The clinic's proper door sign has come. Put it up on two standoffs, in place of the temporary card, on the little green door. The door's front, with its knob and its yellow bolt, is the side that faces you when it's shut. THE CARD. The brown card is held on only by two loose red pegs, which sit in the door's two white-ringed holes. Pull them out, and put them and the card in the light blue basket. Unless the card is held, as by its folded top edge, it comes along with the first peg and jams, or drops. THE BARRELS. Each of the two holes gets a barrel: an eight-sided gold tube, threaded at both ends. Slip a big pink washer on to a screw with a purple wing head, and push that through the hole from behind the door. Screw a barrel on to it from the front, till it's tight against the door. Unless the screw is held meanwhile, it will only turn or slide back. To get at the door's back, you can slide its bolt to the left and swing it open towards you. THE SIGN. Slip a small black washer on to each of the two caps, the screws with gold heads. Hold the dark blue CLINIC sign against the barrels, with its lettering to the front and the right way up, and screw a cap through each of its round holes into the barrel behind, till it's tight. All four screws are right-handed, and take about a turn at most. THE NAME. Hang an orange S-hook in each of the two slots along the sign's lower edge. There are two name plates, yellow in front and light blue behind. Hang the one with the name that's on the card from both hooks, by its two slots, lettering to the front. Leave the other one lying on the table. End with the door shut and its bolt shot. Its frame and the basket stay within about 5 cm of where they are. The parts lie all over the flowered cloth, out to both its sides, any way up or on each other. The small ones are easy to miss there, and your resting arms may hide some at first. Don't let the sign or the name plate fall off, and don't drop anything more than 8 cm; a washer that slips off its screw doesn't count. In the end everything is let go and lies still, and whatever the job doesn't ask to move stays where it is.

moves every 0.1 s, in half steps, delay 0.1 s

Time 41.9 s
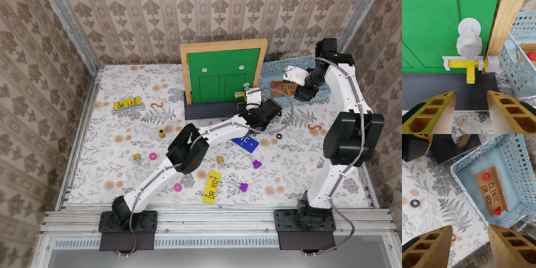C560 R586695405491593537538469587044 L542720412493549587600498508040

R474472438499520522500 L498494513
R471480431496522522500 L496494512
R467490413492524524500 L498494513
R473482440497518520500 L498494513
R471484439497520520500 L498494513
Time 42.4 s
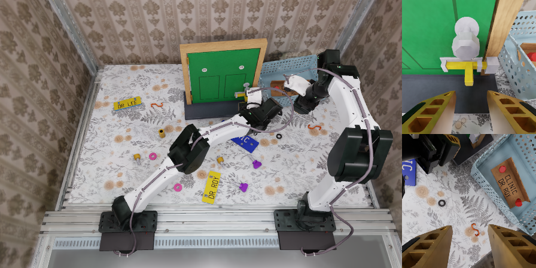C560 R583694391486593533551478583044 L542721413493549587600499509040

R470492433494522521500 L496494515
R467502413490524523500 L496492515
R473492440497518518500 L496492515
R471496439497518518500 L496492515
R469504435496520519500 L496494515
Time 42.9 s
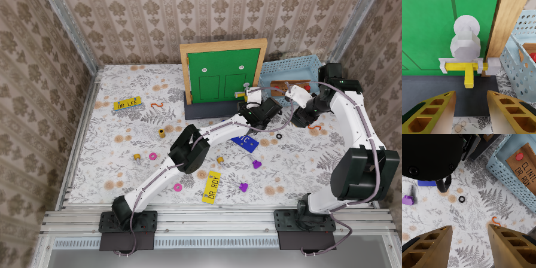C560 R580695378482594530563487577044 L542722414492549587600499509040

R465516419492524521500 L496494515
R472502447497518518500 L498494513
R469506452497518518500 L499492514
R465516447497520518500 L499492514
R460532430494522518500 L498494516
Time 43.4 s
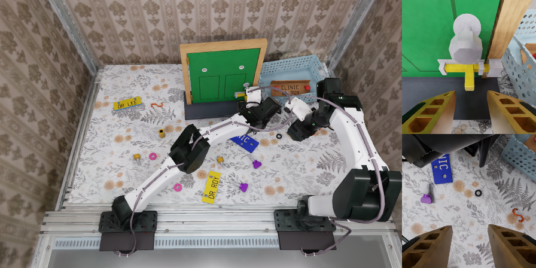C560 R576699364479594526571497570044 L542722415492549587600499509040

R469514457501518516500 L498494513
R467516473505518514500 L496494515
R462526477508516513500 L499492514
R453542465508516513500 L498494516
R447544478516516512500 L498494516
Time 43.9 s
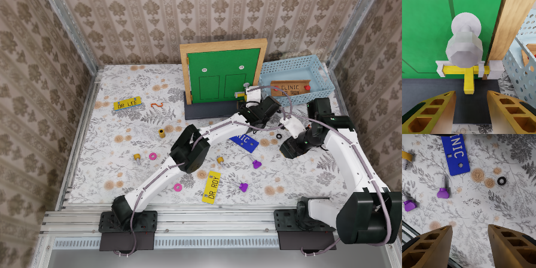C560 R569708351475594522577505564044 L542723417492549587600499509040

R440542497526514509500 L495496516
R442538514530514507500 L498494516
R460520527528514506500 L498494513
R468508533530516510500 L499492512
R469502535530514510500 L497492510
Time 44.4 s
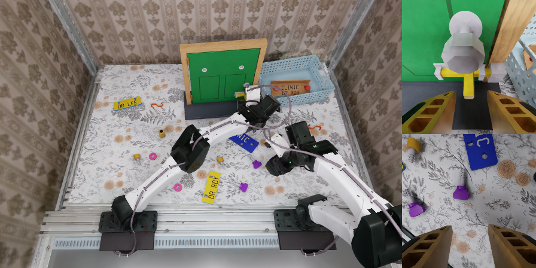C560 R559720343473593526577505563044 L542724418492549587600499509040

R466502525529512511500 L499492512
R468498526527510510500 L498492513
R474494528524512511500 L496492512
R479490529524510511500 L497492510
R480488527523510510500 L497492510
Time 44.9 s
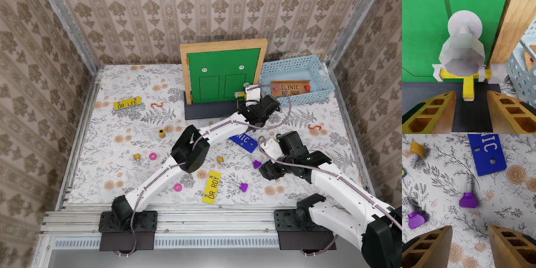C560 R554724343470589533578503563044 L542724419492549587600499509040

R481488526523508510500 L498492509
R478488526520508510500 L498492509
R481490526520508510500 L498492509
R484486525518508509500 L498496506
R488482526517508508500
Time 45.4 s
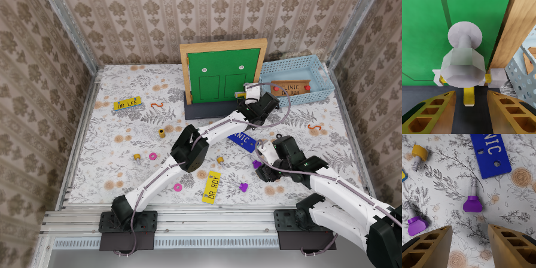C560 R551727342469587537578502562044 L541723420493549587600500508040

R490478527517508508500 L501504498
R493478527517506508500 L501504498
R492478524515506506500
R492480524515504506500
R493482520512504504500
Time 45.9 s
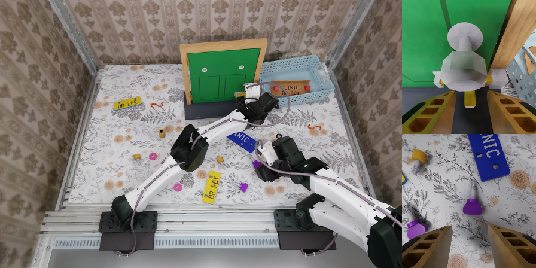C560 R551726343468586540579501561044 L541723420493550586600500507040

R495488514508502503500
R497494508
R499496504
hold
hold
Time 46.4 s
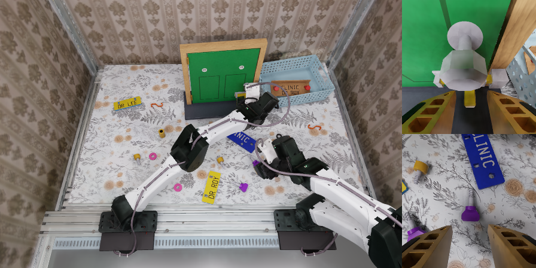C560 R550724345467584544580500560044 L541723420493550586600501507040

hold
R500500500500500500510 L500500500501500498460
R500500500500500500510 L500500500501500498460
R500500500500500500505 L501500498501500498482
L506500499501502498490
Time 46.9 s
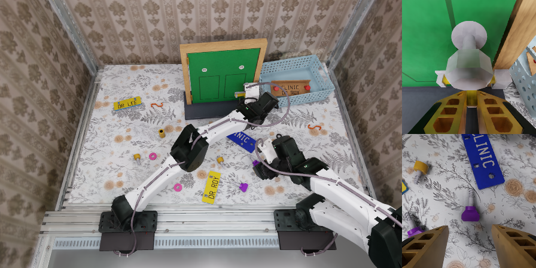C560 R550724345467584544580500560053 L540723420492550587600501508012

L506500499501502498489
L503500500501502498489
R496522505500502500500
R493540510500504500500
R492552511500506500500
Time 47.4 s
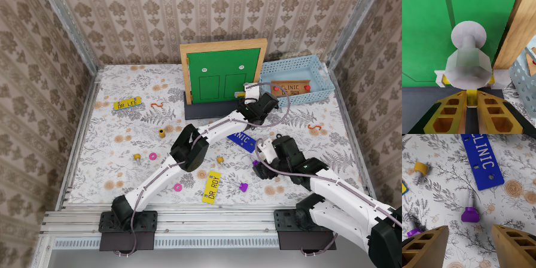C560 R550725346467583545580500559053 L541723420492549587600501508012

R493540510
R490528513503506500500
R490518517506504502500
R490524513
R494528508500504500500
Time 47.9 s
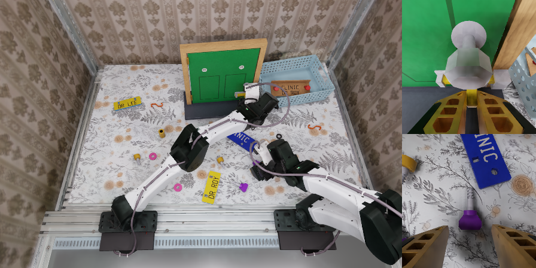C560 R549732347469583546582499557053 L541723420492549587600500508012

R495524506
R494522508 L504500498
R495522506500504500500 L504500498
R495524504
R497520500
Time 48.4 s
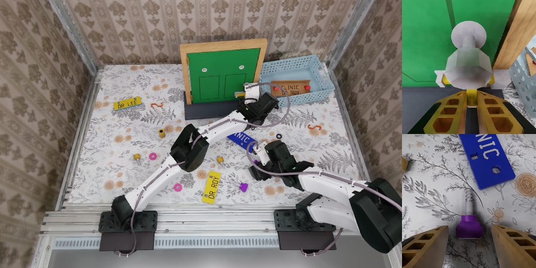C560 R548736349469583547583499556053 L541723420492549587600500508012

R498514499
R498510499
R500510497
R501512496
R502512494
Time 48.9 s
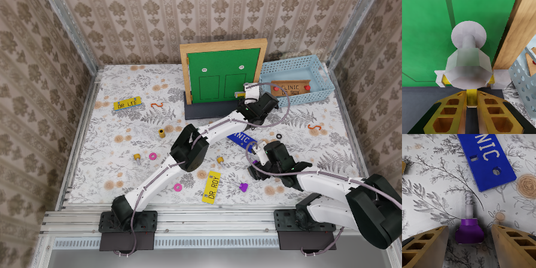C560 R547736350469582548584499555053 L541723420492549587600500508012

R502510494
R502506497
R502504497
hold
hold
